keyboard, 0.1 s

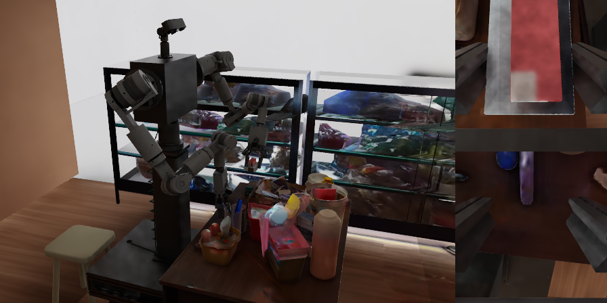R -20 890 1645, 6 100 -2, -22 -1 -98, 57. L 128 799 1973, -19 84 -51, -94 0 35, 55. Camera 947, 0 34 94, 100 0 0

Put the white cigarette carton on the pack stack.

R> x1 L> d1 f5 x3
